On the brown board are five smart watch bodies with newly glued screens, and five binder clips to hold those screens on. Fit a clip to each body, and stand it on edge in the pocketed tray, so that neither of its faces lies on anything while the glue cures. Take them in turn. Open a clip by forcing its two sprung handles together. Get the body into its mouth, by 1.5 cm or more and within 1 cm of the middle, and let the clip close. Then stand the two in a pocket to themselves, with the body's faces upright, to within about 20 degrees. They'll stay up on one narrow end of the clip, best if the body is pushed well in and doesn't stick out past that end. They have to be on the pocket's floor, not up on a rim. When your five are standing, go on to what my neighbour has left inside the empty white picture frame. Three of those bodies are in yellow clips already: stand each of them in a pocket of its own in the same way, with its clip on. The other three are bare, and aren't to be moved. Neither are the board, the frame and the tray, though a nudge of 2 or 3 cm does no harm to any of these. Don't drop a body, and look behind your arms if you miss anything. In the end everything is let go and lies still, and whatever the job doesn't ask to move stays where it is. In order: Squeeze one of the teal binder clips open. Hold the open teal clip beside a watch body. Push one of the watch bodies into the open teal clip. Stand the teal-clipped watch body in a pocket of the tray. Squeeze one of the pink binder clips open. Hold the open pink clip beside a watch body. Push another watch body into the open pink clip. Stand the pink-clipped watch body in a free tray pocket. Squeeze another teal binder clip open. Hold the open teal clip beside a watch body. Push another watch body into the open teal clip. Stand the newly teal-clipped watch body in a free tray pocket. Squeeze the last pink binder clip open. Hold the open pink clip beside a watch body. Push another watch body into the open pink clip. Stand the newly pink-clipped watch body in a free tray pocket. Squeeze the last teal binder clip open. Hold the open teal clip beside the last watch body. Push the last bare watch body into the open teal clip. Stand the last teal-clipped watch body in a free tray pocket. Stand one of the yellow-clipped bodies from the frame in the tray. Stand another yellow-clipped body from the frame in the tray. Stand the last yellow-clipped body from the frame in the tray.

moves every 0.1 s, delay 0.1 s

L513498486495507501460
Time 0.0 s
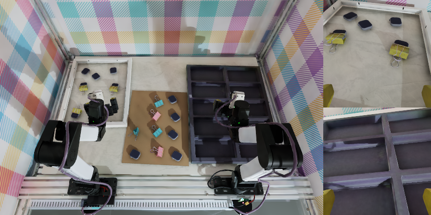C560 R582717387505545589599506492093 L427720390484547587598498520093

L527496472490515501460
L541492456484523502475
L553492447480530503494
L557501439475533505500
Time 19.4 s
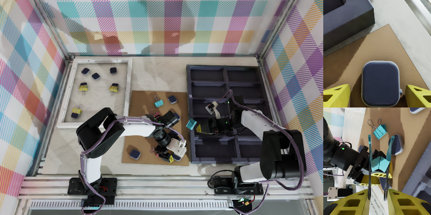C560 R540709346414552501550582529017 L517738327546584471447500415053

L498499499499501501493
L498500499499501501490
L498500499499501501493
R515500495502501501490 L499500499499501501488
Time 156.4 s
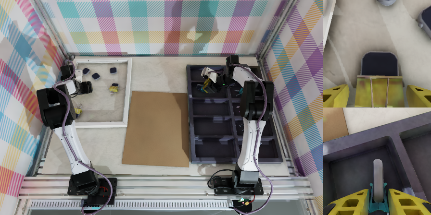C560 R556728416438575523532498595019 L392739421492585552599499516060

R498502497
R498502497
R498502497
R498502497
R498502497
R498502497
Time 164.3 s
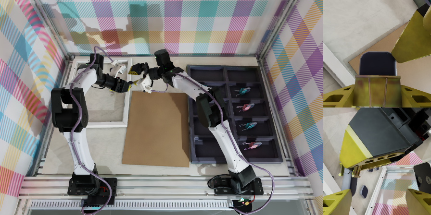C560 R464702410405530505471407521056 L458715406564574522568459439041

R504516500496502496500 L505490502503502497490
R504516500496502496500 L504490502503502497490
R504517500496502496500 L504491502503501498490
R504517501496502496500 L504491502503501498490
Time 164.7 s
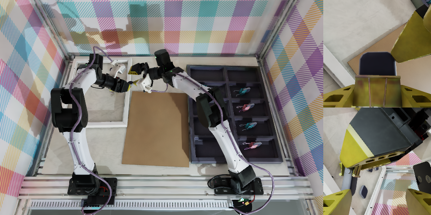C560 R464702410405530504471406521056 L458714406565573521567458439041

R504517500496502496500 L504492502503501498490
R504517500496502496500 L504492502503501499490
R504517500496502496500 L504492503503501499490
R504517500496502496500 L504493502
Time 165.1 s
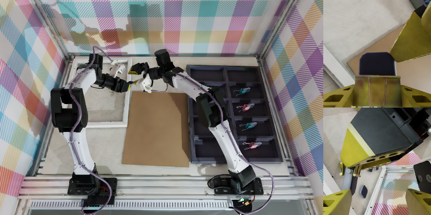C560 R464702410405530505471406521056 L459714406566572521566457439041

R504517500496502496500 L504493502
R504517500496502496500 L503493502
R504517500496502496500 L503494502
R503517500496502496500 L503494502
R503517500496502496500 L503494502
R503517500496502496500 L503494502
R503517499496502496500 L503494502
R503517499496502496500 L502494501
R503517499496502496500 L502495501
R503518498495502496500 L502495501
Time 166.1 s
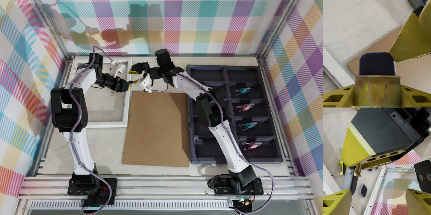C560 R464701411405530505472406521056 L459714407566572522566458438041

R503518498495502495500 L502495500
R502518498495502495500 L501496500
R502518498495502495500 L502496500
R502518498495502495500 L501496499
R502519497495502495500 L501497499
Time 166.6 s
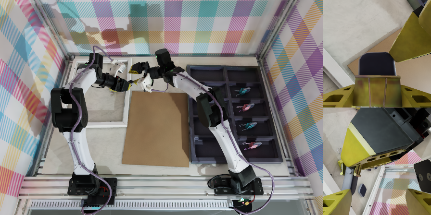C560 R464701411405529505472406520056 L459713407566572522566458438041

R502520497495502495500 L501497499
R502520497495502495500 L501497499
R507515497495502495500 L501497499
R512511496495502495500 L501498499
R514513496495502495500 L501498499
R515516496495502495500
R512517496495502495512 L498499500
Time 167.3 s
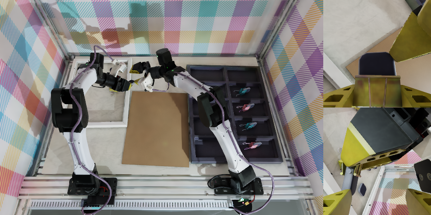C560 R466700411404529505472406520056 L460713407566571522566459437041

R509518496495501495512 L496501500
R508521495494502494507 L496501500
R509524495493502493500 L496501500
R509524495492502493500 L496501500
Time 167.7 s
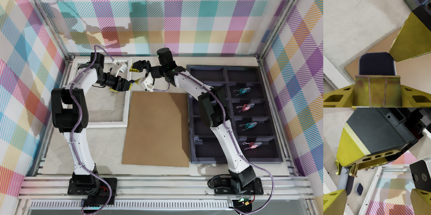C560 R466699411404528505474405518066 L461712407566571522565459437041

R509524495492502493500 L496501500
R509524495492502493500 L496501500
R509524495492502493500 L498501500
R509524495492502493500
R509524495492502493500
R509524495492502493500
R509524495492502493500
R509524495492502493500
R509524495492502493500
R509524495492502493500
R509524495492502493500
R509524495492502493500
R509524496492502493500
R500500500500500500500
hold
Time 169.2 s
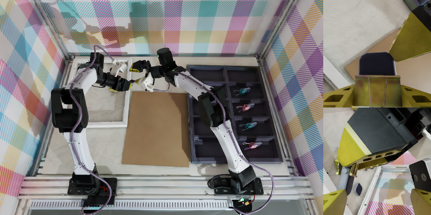C560 R466698411404527505474405517066 L460712407567571522565458437041

hold
R501503501 L500503499
R502504501 L500504500
R502504501 L500504500
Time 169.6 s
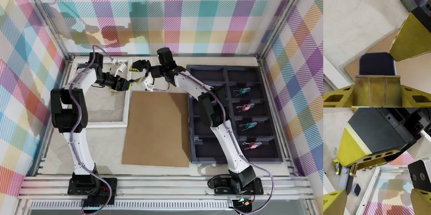C560 R466698411404527505475405516066 L460711407568570522565457437041

R508498501 L499504500
R513493500 L498504500
R519493499 L498504500
R525494499 L498504500
R524502498495502498500 L498504500
R517505498493502498500 L496506501499499503490
R504485498499500502500 L493522498494498505490
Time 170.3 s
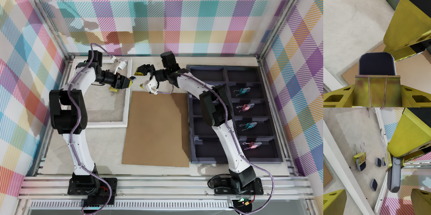C560 R472707411406534506469409526067 L462706408571566525562458433041

R499483496499500503500 L493529497492498505490
R496487495498499504500 L494529496492498505490
R495491494497499504500 L494529496492498505490
R494484495500498505500 L494528496492498505490
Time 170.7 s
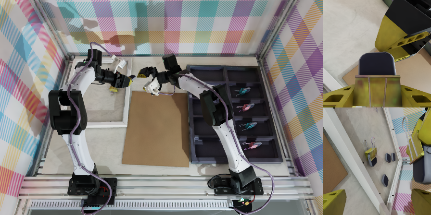C560 R474713411408538506466412533068 L462705408571566525562460433041

R494475495502497506500 L495524496493498504490
R493466496505497507500 L497516495494499503490
R492463497505497508500 L499508494496500501490
R492462497506497508500 L500504494497500500490
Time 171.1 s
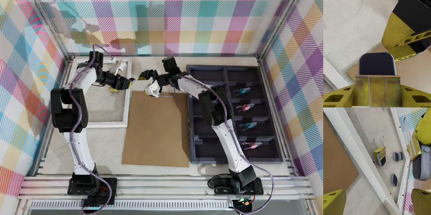C560 R475717411409540506464414537068 L460711408568570524565459435041

R492462497506497508500 L500503495
R492463497506496508500 L501503496
R493463497507496508500 L501501497
R495465498506497507500
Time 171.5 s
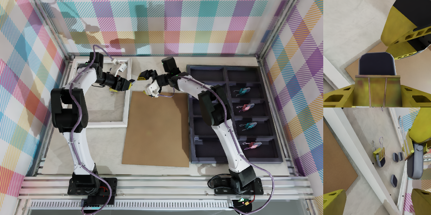C560 R474717410408539505466414537068 L460712407567570522565458436041

R497468500506498505500
R499473500505499504500
R500483500503499502500
R500495501
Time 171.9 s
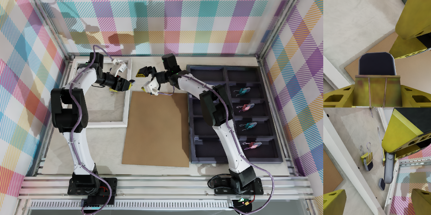C560 R473708410406534505470410532068 L460712407567571522565458436041

R501505501
R501507501
R501507501
R501507501
R501507501
R501507501
R501506501
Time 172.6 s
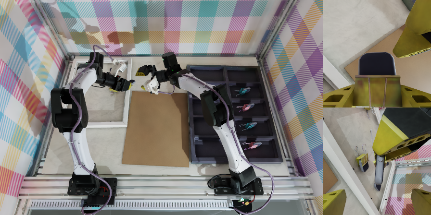C560 R473707410406533505470410531068 L460712407567571522565458436041

R500505502
R500505502
R500505502
R500506502
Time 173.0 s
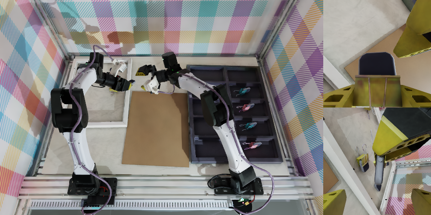C560 R473706409406533504470410531068 L460712407567571522565458436041

R501507501
R500507501
R497508501500501500500
R494510501
R490511502501502501500
R487509502501502502500
R485506501502502503500
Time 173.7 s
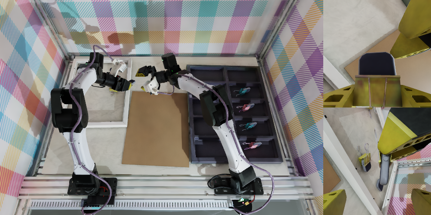C560 R472709410406534505469410531068 L460712407567571522565458436041

R485502501502502503500
R486500503502502503500
R486500503502502503500
R486499504501502502500
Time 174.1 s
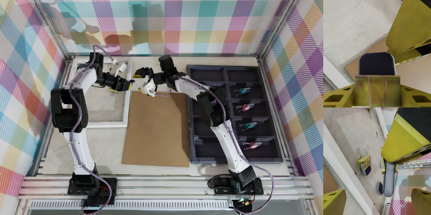C560 R468711409405532505471409531068 L460712407567571522565458436041

R486498503501502502500
R489497503
R492498502
R495499502
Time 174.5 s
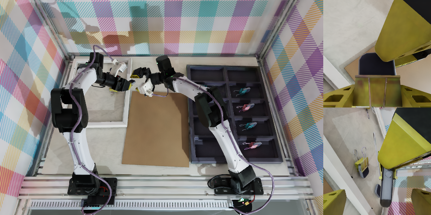C560 R466711409405532505471409530068 L460712407567571522565458436041

R496499503
R496500502
R496499502
R497499502
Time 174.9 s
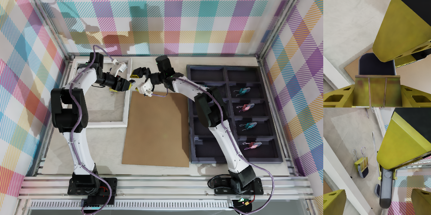C560 R465711410405531506472409530068 L460712407568570522565458436041

R497499501
hold
hold
hold
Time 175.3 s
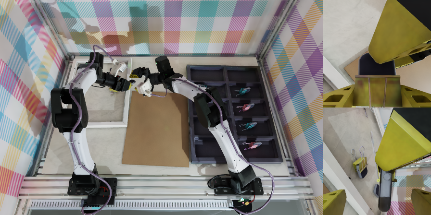C560 R464711410405531507473409530068 L460712407568570522565458436041

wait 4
R501498498
R502495497
R502495497
R502495497
R502495497
R502495497
R502495497
R502495497
R502493498
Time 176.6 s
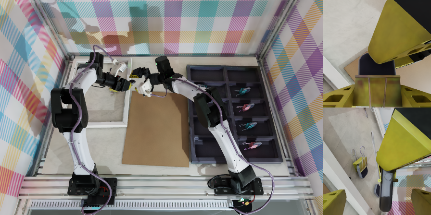C560 R464711410405531507473409531068 L460712407568570522565458436041

R501490499
R500488500
R500488500
R500489500
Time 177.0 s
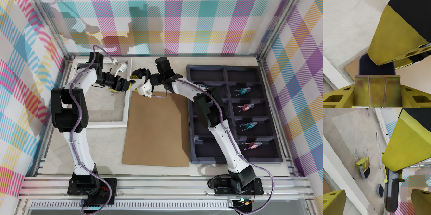C560 R465712410405531507472409531068 L460712407568570522565458436041

R500493500
R500498500
R500502500
R500503500
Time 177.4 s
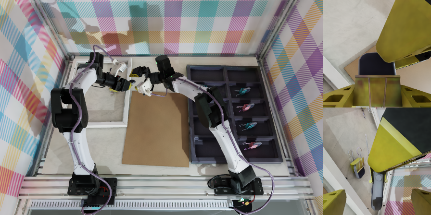C560 R465708410405530507473408530068 L460712407568570522565458436041

R500503500
R500503500
R500503500
R500503499
R500503500
R500503499
R500503500
R500503500500500500460
R500503500500500500460
R500503500500500500460
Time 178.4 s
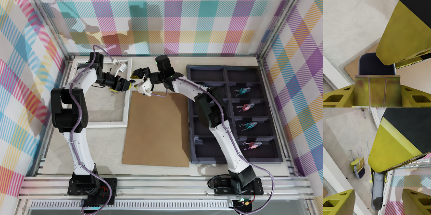C560 R465709410405530507473408530038 L460712407568570522565458436041

R500503500500500500477
R500503500500500500489
R500502500500500500495
hold
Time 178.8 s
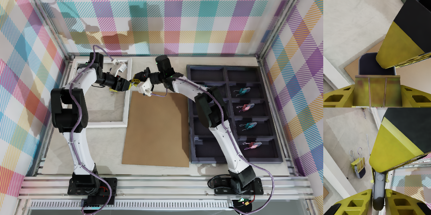C560 R465709410405531507473409530011 L460712407568570522565458436041

hold
L500500500500500500533
L500500500500500500533
L500500500500500500520
L499500501
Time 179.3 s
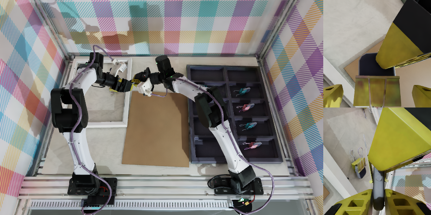C560 R465709409405531507473409531010 L460712407568570522564458436073

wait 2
L489489496
L478479492
L470469489
L467462488
R524505496492507495491 L479470490
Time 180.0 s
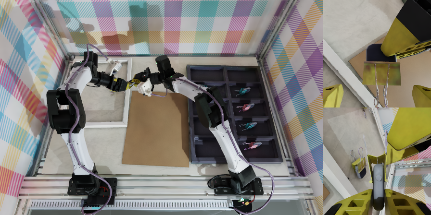C560 R465709409405531507473409531010 L454707405568570523566457438073

R548510491484514490491 L491483491501503501500
R571507485477520487491 L479509513502487515487
R582486490478524488491 L459526535505471529487
R586476492478525489491 L450541539507459535493
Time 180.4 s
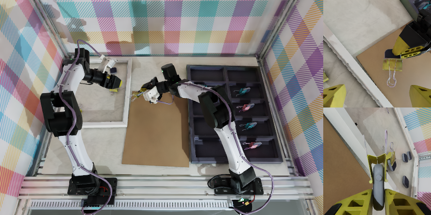C560 R478720402411544510466421550010 L448703405563573527571461441064

R585480488476525490491 L450547538509454535500
R583492481473524489491 L460548527508459529500
R583504475469523489491 L467542521509465523500
R583507472467522489491 L473521520510475516500
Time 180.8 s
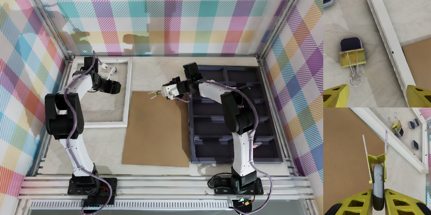C560 R504714399420556521474436572010 L439721409527587541594486468060

R584506470467522490491 L478506519510483511500
R584503467467522492491 L482495520509489508500
R582502464467521493491 L486495516507492507500
R580502464466521494491 L489497511505494506500
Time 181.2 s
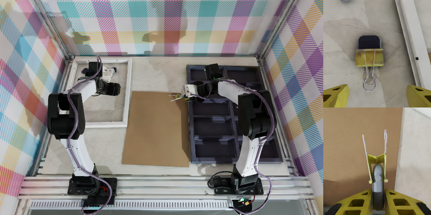C560 R531717393431569521489461591010 L435725411515587548598494480060

R579502463466520495491 L490498510504495505500
R574500469470519498491 L493499508503496504500
R568494477475518499491 L495500505502497503500
R541490485484511500491 L498501503
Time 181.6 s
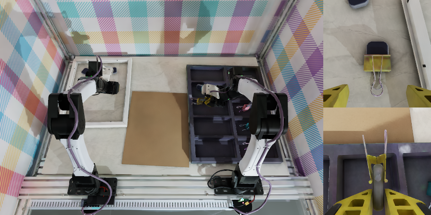C560 R557719388438577517511487599010 L433724413510585551599498484060

R517491488489505501491 L499502501
R500495486491500502491 L500503499
R496495488492499502491 L500503499
R497495490494499502491 L501503499
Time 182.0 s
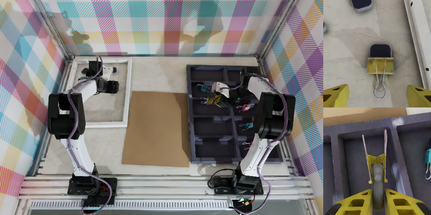C560 R566718387441579517519493598010 L433724414508585553599500485060

R497495491494499502491 L501503499
R497496492495499502491 L501503499
R497497493495499502491 L501503499
R497500494496500502491 L500503499
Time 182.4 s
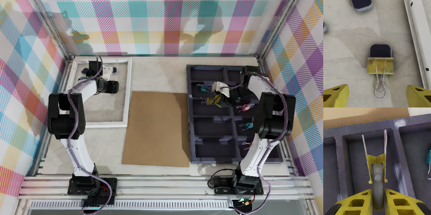C560 R565717386440579515519495598010 L433724414508585553599500485060

R498501495497500502491 L500503499
R498502497 L500503499
R498502499 L500503499
R498502499 L500503499
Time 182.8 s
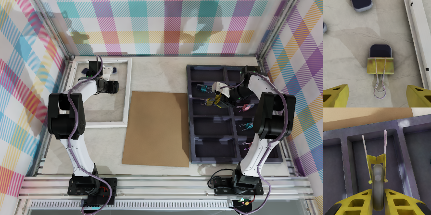C560 R565716385440579513518498598010 L433724414508585553599500485060

L500503499
L500503499
L500503499
L500502499
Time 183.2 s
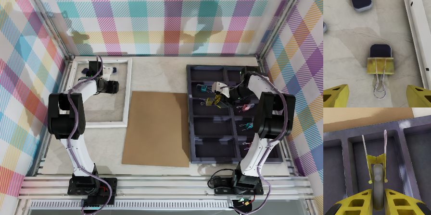C560 R565716385439578513518498598010 L433724414508585553599500485060

hold
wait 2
R500513502502500499491 L503511509502501500500
R499526504503500499491 L505521518503502500500
R498533502502499499491 L506530521503502500500
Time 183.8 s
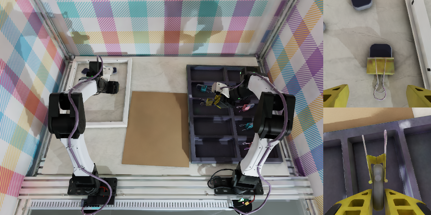C560 R564718384439578513518498598010 L433726415508585552599500485060

R498534501501499499491 L507530522503502500500
R500525503 L505515519505502500500
R501517505503500499491 L503502518505501500500
R502512505503500499491 L502497515505501500500
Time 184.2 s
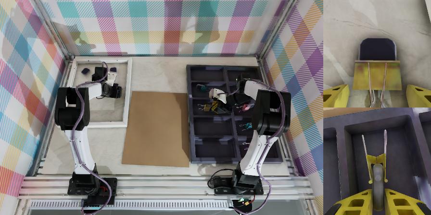C560 R564727383438578511517500598010 L434739416508587549599500484060

R501511503 L501500512503501500500
R501509502 L501500509
R501507501 L501500508
R501504502 L501500506
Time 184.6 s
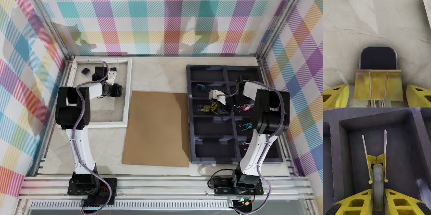C560 R564730383439578512517499598010 L434739418508586551599500484060

R501503501 L501500506
R501503501 L501500505
R501503501 L501500505
R501503501 L501500504
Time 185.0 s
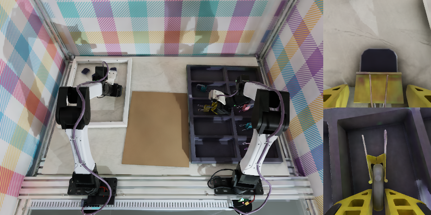C560 R564730384439578512517498598010 L434739419508585552599500484060

R501502501 L501500502
hold
hold
hold
